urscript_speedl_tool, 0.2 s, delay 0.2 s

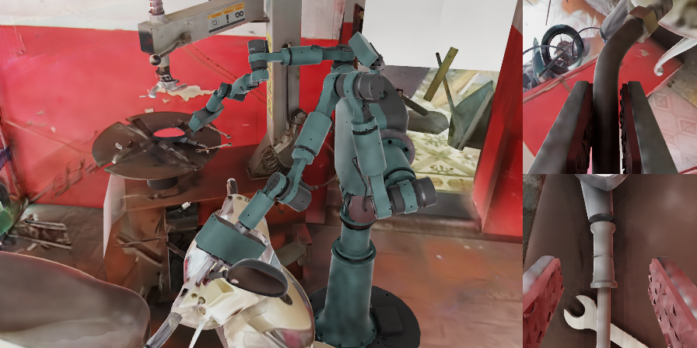R -269 1248 2145, -43 85 31, 57 0 82, 36. L -132 973 992, -59 72 -35, 72 67 18, 10. Camera 1334, 0 56 83, 100 0 0

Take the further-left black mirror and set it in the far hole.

speedl(in_tool([0.000, 0.000, 0.000, 0.00, 0.00, 0.00]), a=5) # right
rq_move(150) # right
speedl(in_tool([-0.004, 0.031, 0.020, -0.04, -0.03, 0.00]), a=5) # left
rq_move(255) # left
